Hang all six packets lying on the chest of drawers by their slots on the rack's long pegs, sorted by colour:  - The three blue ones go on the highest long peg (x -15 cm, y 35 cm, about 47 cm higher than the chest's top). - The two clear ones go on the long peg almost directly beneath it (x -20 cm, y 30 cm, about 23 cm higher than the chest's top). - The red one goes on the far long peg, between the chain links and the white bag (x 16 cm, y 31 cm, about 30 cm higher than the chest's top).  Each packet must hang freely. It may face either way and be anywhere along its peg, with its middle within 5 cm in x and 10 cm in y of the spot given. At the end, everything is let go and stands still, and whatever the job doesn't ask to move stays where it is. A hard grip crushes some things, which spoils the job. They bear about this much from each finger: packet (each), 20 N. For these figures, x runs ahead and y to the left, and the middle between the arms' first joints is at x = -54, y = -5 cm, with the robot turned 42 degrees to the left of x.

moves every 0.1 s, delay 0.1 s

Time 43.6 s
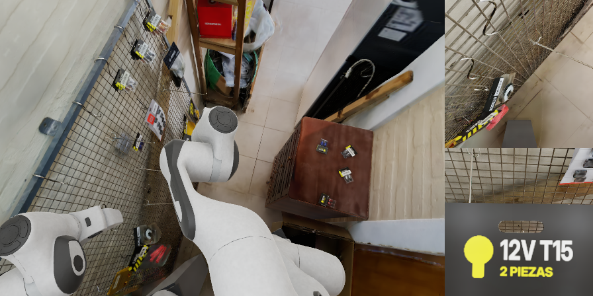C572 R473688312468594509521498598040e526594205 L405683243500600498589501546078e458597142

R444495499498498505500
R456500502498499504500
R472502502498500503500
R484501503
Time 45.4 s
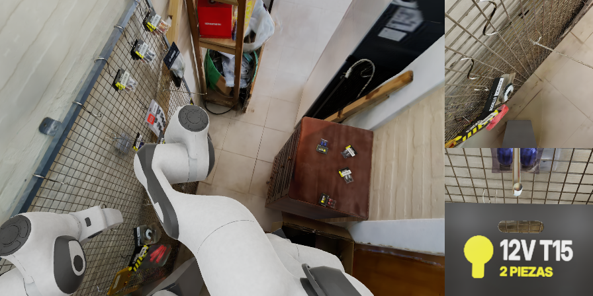C572 R455686312463593507519500598040e526593213 L405683243500600498589501546078e458597142

R493499501
R492501502
R492502502
R492504503
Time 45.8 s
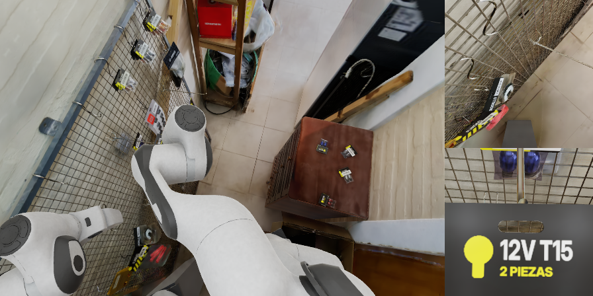C572 R453686312463593507519500598040e526593214 L405683243500600498589501546078e458597142

R493505503
R496504504
R498503504
R501501504
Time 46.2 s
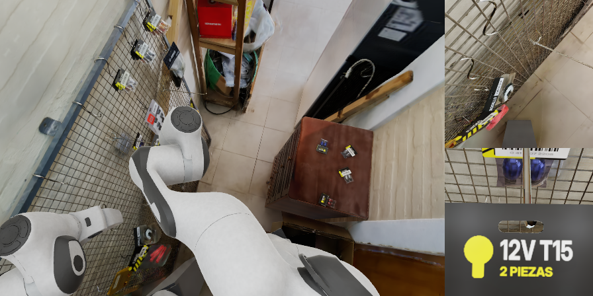C572 R450687311463593507519500598040e526592216 L405683243500600498589501546078e458597142

R501500504
R502500503
R502500503
R502500503
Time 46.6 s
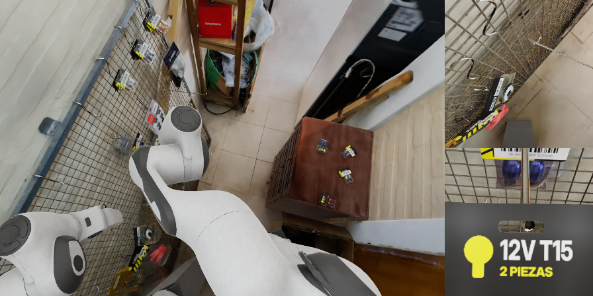C572 R450687312463593507519500598040e526592217 L405683243500600498589501546078e458597142

R502500502
hold
hold
hold
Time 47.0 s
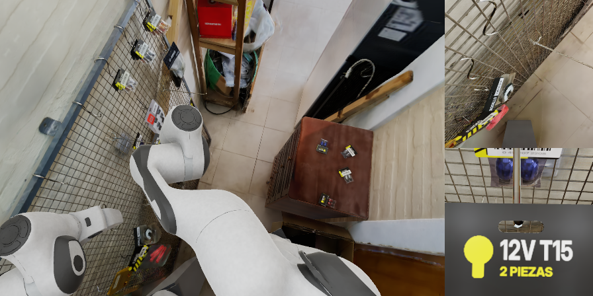C572 R451687312463593507520500598040e526592217 L405683243500600498589501546078e458597142

hold
R499501500
R498501500
R497502501
R497502501
R497503501
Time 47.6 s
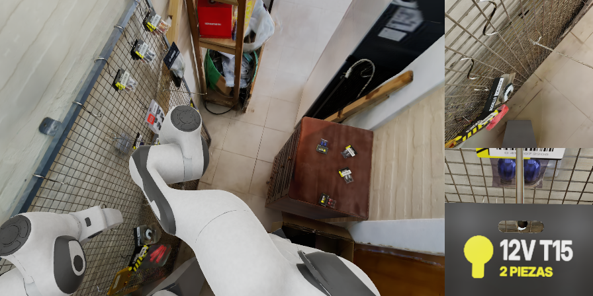C572 R450687312463593508519499598040e526592217 L405683243500600498589501546078e458597142

R497503502
R496503502
R496503501
R497503501
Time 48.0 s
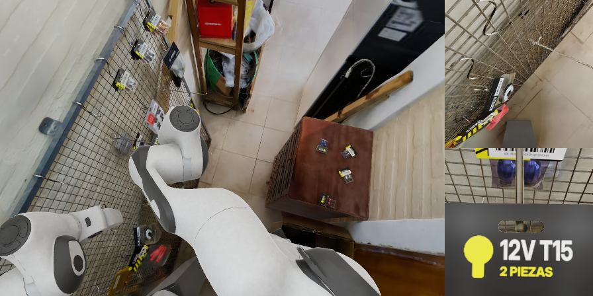C572 R450688312463593508519499598040e526592218 L405683243500600498589501546078e458597142

R498504501
R498505501
R499506500
R499506500499500502500
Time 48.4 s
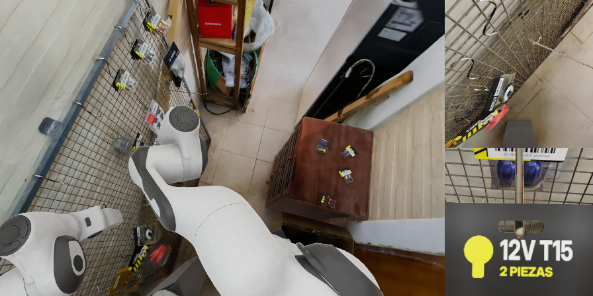C572 R449689313463593507518499598040e526592220 L405683243500600498589501546078e458597142

R499507500500500503500
R498509500501500507500
R497510499502500511500
R496512497502499514500
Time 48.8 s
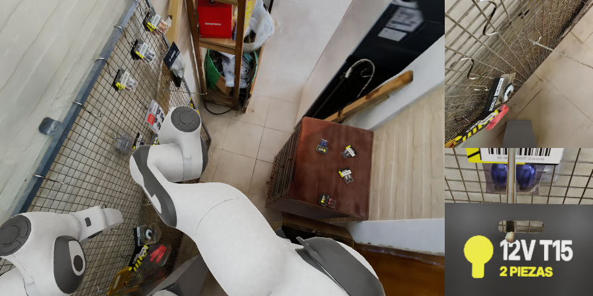C572 R448690314459591508520500598040e526592222 L405683243500600498589501546078e458597142

R496513497503499516500
R495513497504499518500
R494513498504499520500
R492512498505499521500
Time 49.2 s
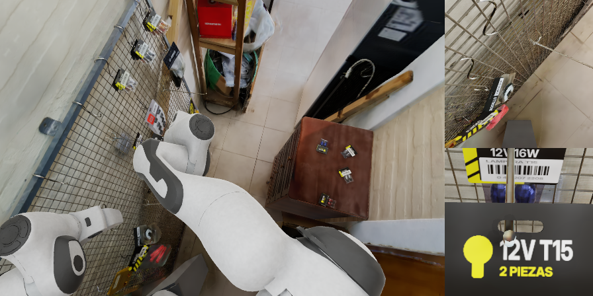C572 R447692314445583511520501598040e528591225 L405683243500600498589501546078e458597142

R491511499505499521500
R490510501506499520500
R489508503506499520500
R490505503504498515500
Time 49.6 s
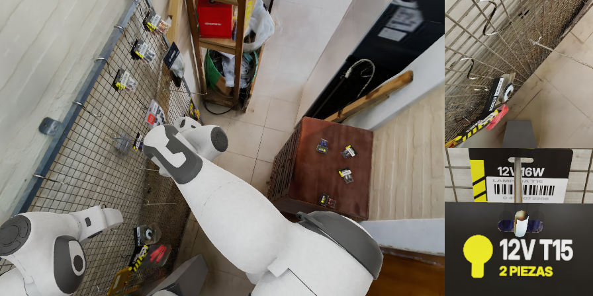C572 R444695313427567515521501598040e529592231 L405683243500600498589501546078e458597142

R493503502503498510500
R495501501502498505500
R496500500501499503500
R497499499
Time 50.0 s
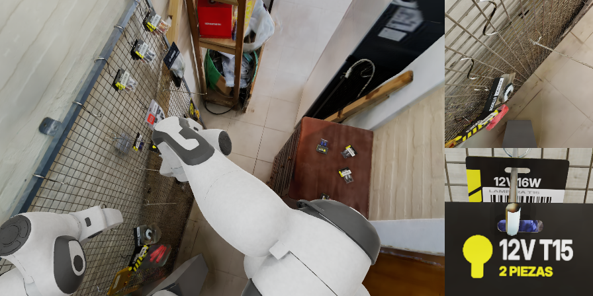C572 R443696314423562515520500598040e529592234 L405683243500600498589501546078e458597142

R497499498
R498499498
R498500499
hold
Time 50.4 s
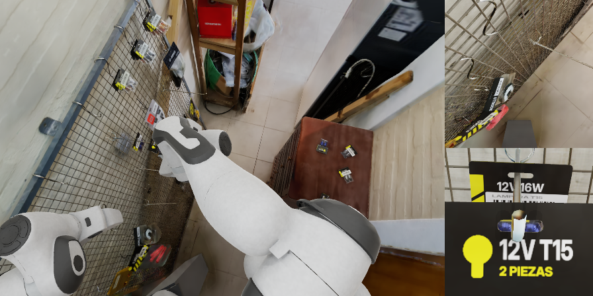C572 R442696314422561515519500598040e529592235 L405683243500600498589501546078e458597142

hold
hold
hold
hold
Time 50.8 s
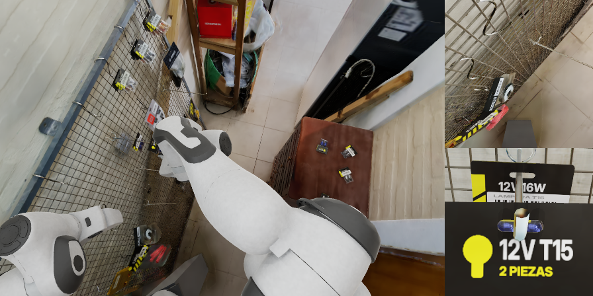C572 R442696314422561515519500598040e529592235 L405683243500600498589501546078e458597142

hold
R497501501501500506500
R493504502503500511500
R490505503504500515500
R488506504504499517500
R487506505503499516500
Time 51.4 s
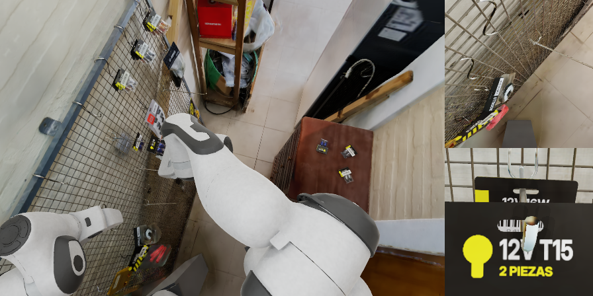C572 R439696314414549517519500598040e530592239 L405683243500600498589501546078e458597142

R486506506503500515500
R485506507503500513500
R484505507503500512500
R484505507502500511500
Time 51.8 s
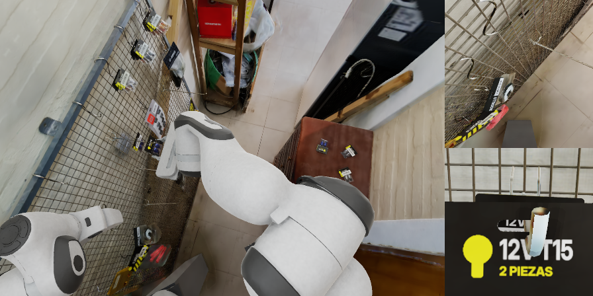C572 R435697314409537518519500598040e530594245 L405683243500600498589501546078e458597142

R484505507501500510500
R486504506501500506500
R487504505500500504500
R491502504
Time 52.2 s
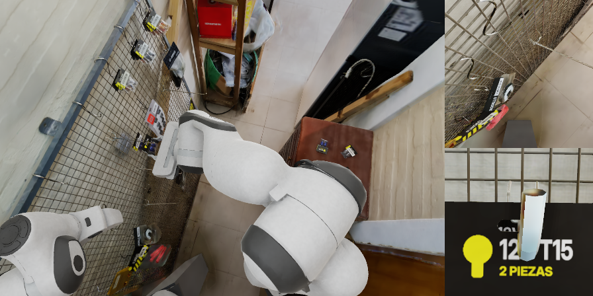C572 R431699316406528519519500598040e530596252 L405683243500600498589501546078e458597142

R494501501
R496500500
R498500499
R498500499
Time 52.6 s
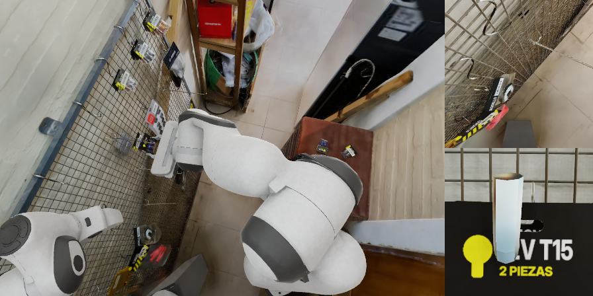C572 R430699317406527519520500598040e530597254 L405683243500600498589501546078e458597142

R498500498
R498500498
hold
hold
hold
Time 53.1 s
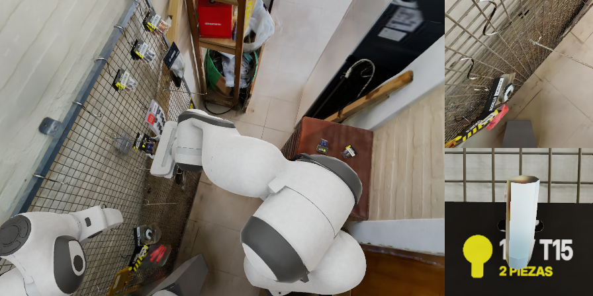C572 R429699316405527518519500598040e530597254 L405683243500600498589501546078e458597142

hold
R500500500500500500516
R500500500500500500516
R500500500500500500510
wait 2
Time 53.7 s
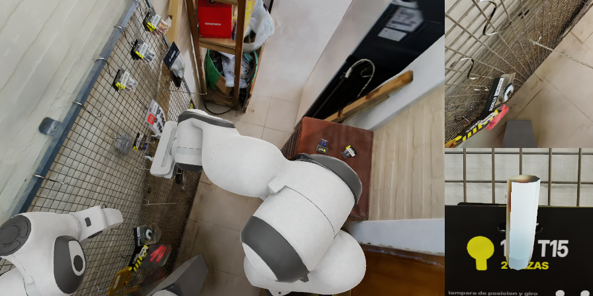C572 R429699316405527518519500598056e530597255 L405683243500600498589501546078e458597142

hold
hold
hold
R507499499
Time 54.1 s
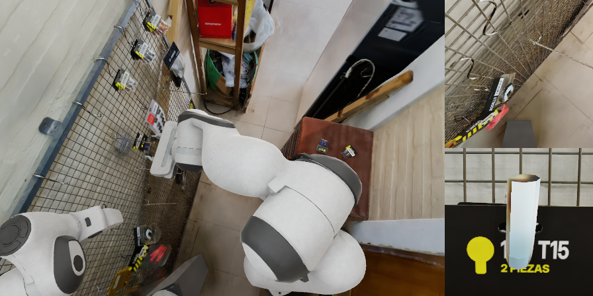C572 R429699316405527518519500598055e530597255 L405683243500600498589501546078e458597142

R514498497
R533496495500499499500
R553494493500499498500
R574497499499496491500
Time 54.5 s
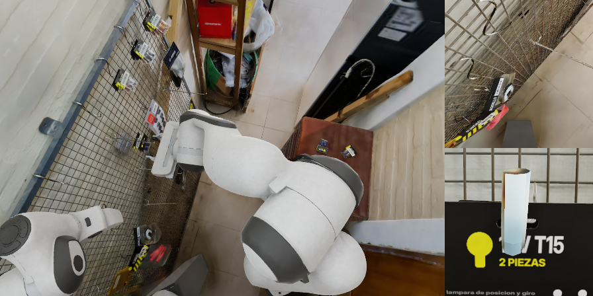C572 R432699317405526518519500598055e531596253 L405683243500600498589501546078e458597142

R587499505497494485500
R591504516495492478500
R590509523494491474500
R587514528495490471500
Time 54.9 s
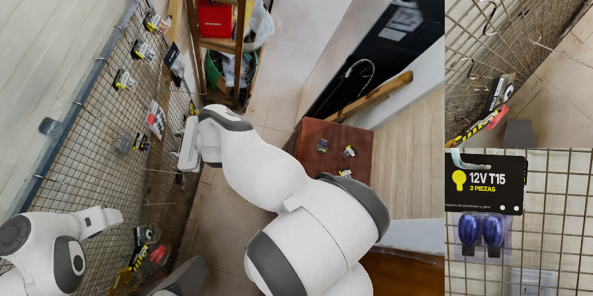C572 R458701323410543510510498600055e535593246 L405683243500600498589501546078e458597142

R585518532495490469500
R582519536497491468500
R580519540498491468500
R579521542499491469500
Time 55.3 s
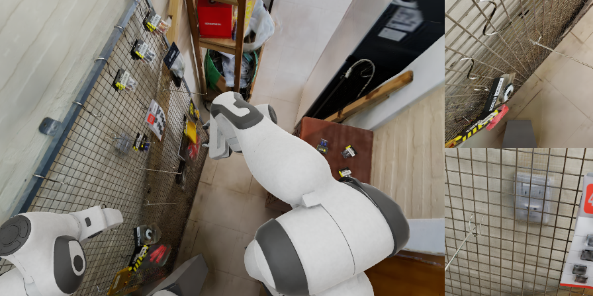C572 R484707332428569498496498600055e539593248 L405683243500600498589501546078e458597142

R579523544500491469500
R580526543501490471500
R580527542502490472500
R580529539503490475500
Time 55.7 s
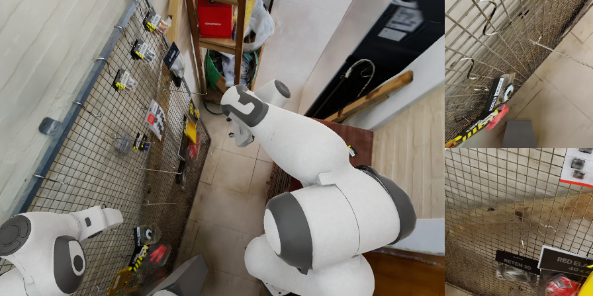C572 R505713342450586492483499599055e543595254 L405683243500600498589501546078e458597142

R581531537504489477500
R581533534505488479500
R582534531506487481500
R582536527506486484500
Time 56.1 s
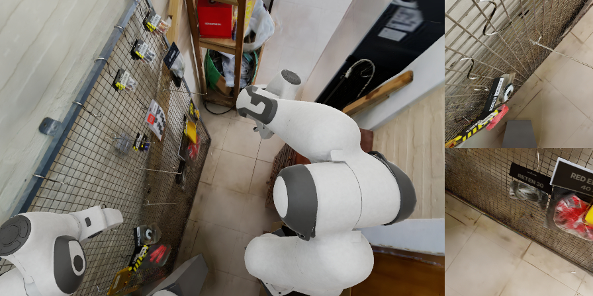C572 R530723351472595490469501595055e548600264 L405683243500600498589501546078e458597142

R582537524506484486500
R583539520506483488500
R583540518506482490500
R582542514505481493500
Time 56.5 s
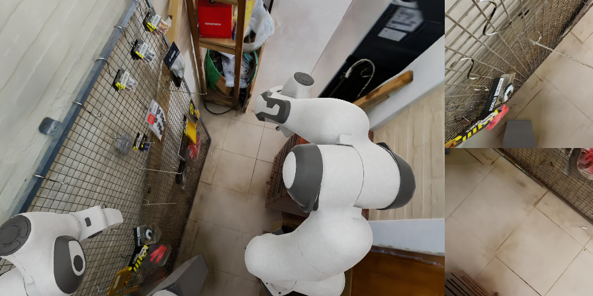C572 R554735357486599492454501589055e555606272 L405683243500600498589501546078e458597142

R581544512505481494500
R581545511505481495500
R581545510504481496500
R581545511504480496500
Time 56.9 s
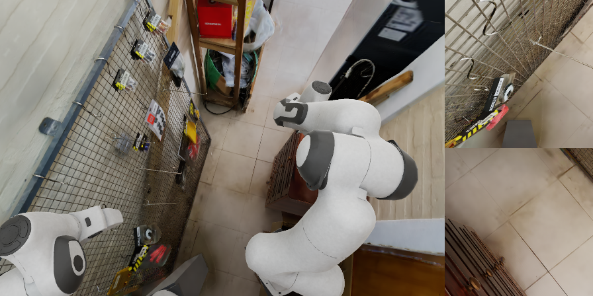C572 R581750357493599493436501577055e566617280 L405683243500600498589501546078e458597142

R581545511505480497500
R582545512505480497500
R582546512505480497500
R583546512505480496500
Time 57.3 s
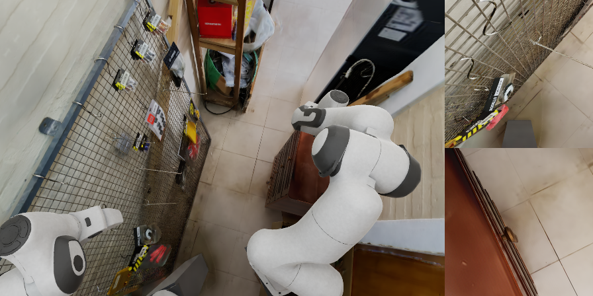C572 R601762357495600493423500563055e577627285 L405683243500600498589501546078e458597142

R583546513506480496500
R576550513506482496500
R569554512505484497500
R551557511505488497500
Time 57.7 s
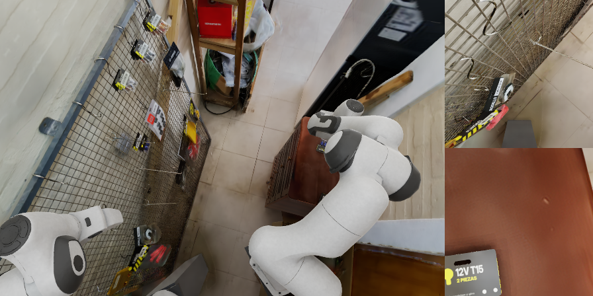C572 R624777357498600495412500547055e589642286 L405683243500600498589501546078e458597142

R535558511504492498500
R520547512504496498500
R512535513504498498500
R510517514504499498500
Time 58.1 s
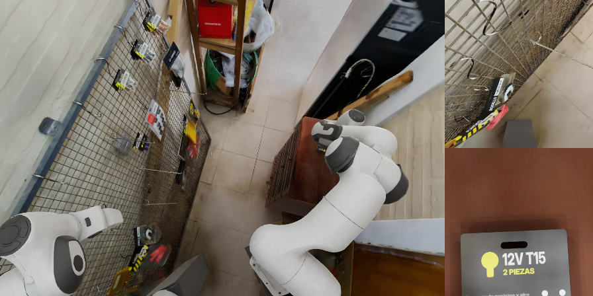C572 R632794356498600496408500539055e595659287 L405683243500600498589501546078e458597142

R510503514504499498500
R510495513504500497500
R509491511503500497500
R508492509503500498500
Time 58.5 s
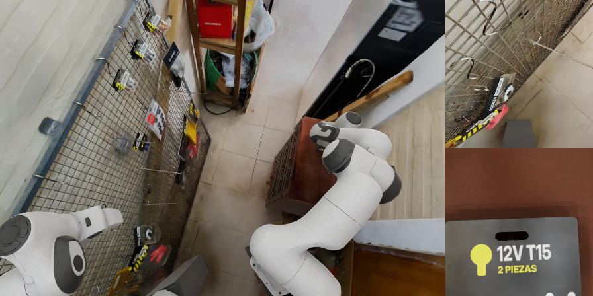C572 R633799357498600497408499539055e595664288 L405683243500600498589501546078e458597142

R507493508503500498500
R506494506
R504496503
R502498501
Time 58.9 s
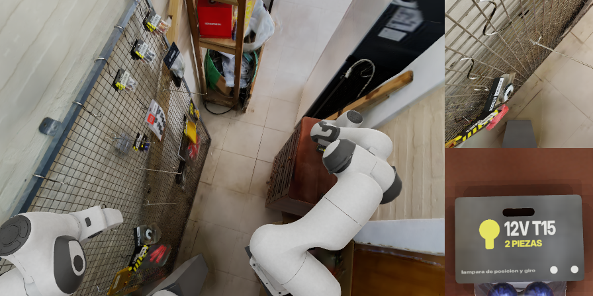C572 R634797359500600499407500537055e596664288 L405683243500600498589501546078e458597142

hold
hold
hold
hold
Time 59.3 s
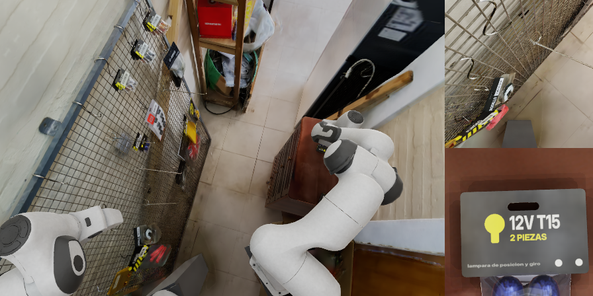C572 R635797360500600500408500539055e596664287 L405683243500600498589501546078e458597142

hold
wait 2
R498504497499499500500
R496508495499497500500
R496513494499497500500
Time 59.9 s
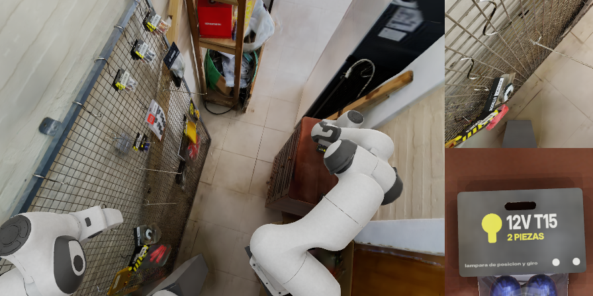C572 R635797360500600500408500539055e596664287 L405683243500600498589501546078e458597142

R496515495
R497515496
R499514498500498500500
R500511499
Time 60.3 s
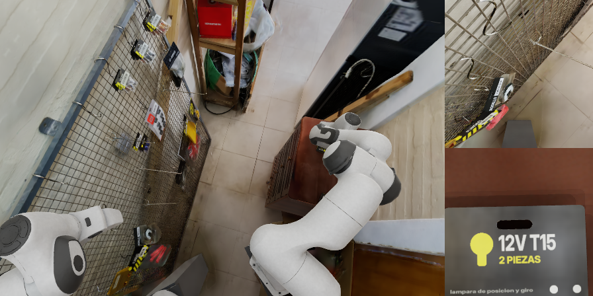C572 R633801358499600499407500537055e596666287 L405683243500600498589501546078e458597142

R502511501
R503511502
R504511503
R504509503
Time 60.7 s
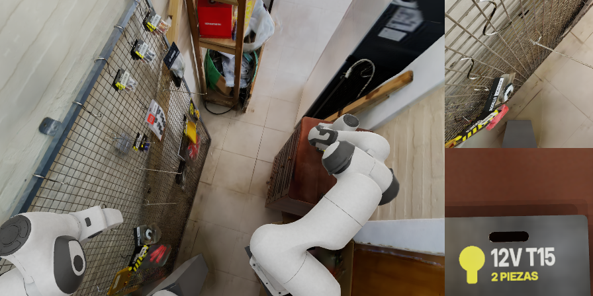C572 R632803357499600499407499537055e596668287 L405683243500600498589501546078e458597142

R504507503
R504505503
R504503503
R503502502
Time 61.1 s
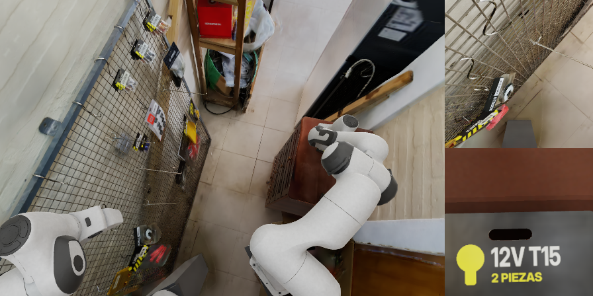C572 R633805358499600499407500537055e596670287 L405683243500600498589501546078e458597142

R502502501
R501501500500498499495
R500501500500498499495
R500500499500499499495
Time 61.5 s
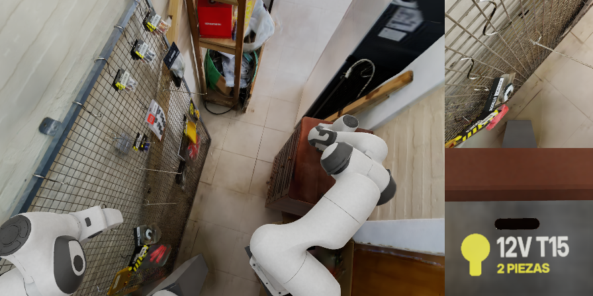C572 R633805358499600500407500536046e596671287 L405683243500600498589501546078e458597142

R500499499500499499495
R500499499500500500495
R499499499500500500496
hold
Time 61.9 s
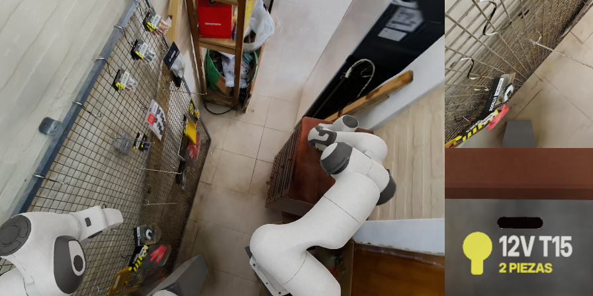C572 R634805358500600500406500535041e596671287 L405683243500600498589501546078e458597142

hold
R499499499500500500508
hold
hold
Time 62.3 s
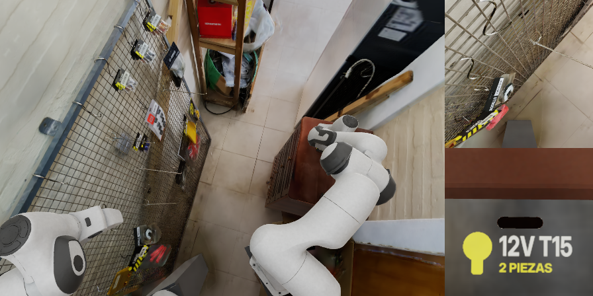C572 R634805358500600500406500535040e596671288 L405683243500600498589501546078e458597142

hold
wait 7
R498493500
R497486500
R492467501
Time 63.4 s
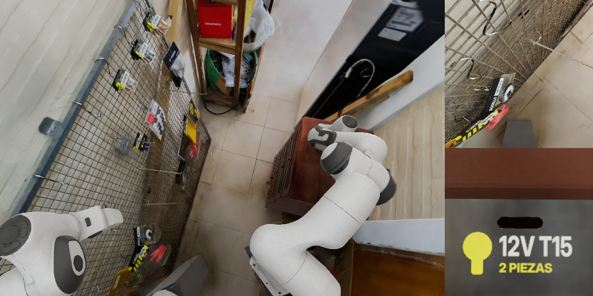C572 R633805358500600500406500535040e596669288 L405683243500600498589501546078e458597142

R488450503500502500500
R474434501499507500500
R460423499498512501500
R442424493497518502500
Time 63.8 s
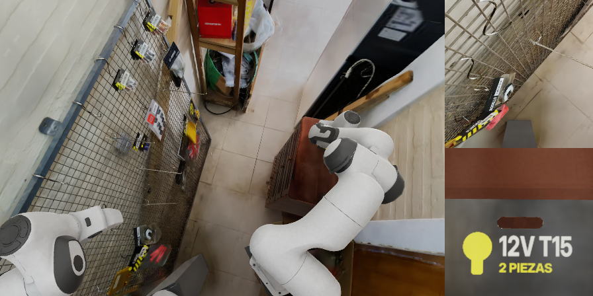C572 R629791359501600500408501538040e593656287 L405683243500600498589501546078e458597142

R429428488497523503500
R423433483496526503500
R421437481496527503500
R423438481496528503500
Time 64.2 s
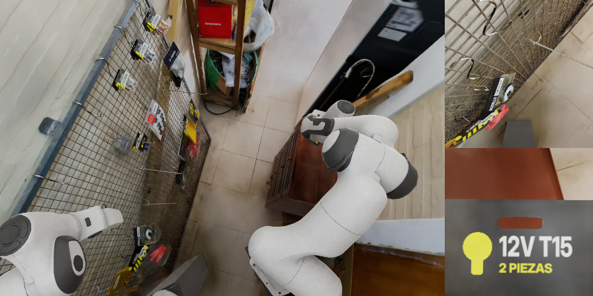C572 R609772358498600498418500557040e583636286 L405683243500600498589501546078e458597142

R425439482497529503500
R427439483497529503500
R427438483497528503500
R427438484497528503500
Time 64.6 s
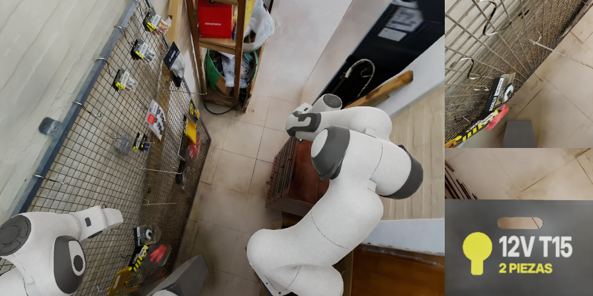C572 R589758355495600497434499575040e572621282 L405683243500600498589501546078e458597142

R426438484497528503500
R426439484497528504500
R426440483497527504500
R426441481497525504500
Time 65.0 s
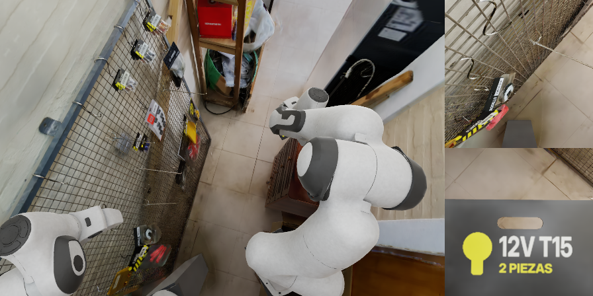C572 R564740350491600497460499592040e559606270 L405683243500600498589501546078e458597142

R426443479497524504500
R426444476498522505500
R426446475498521505500
R426447472498519505500
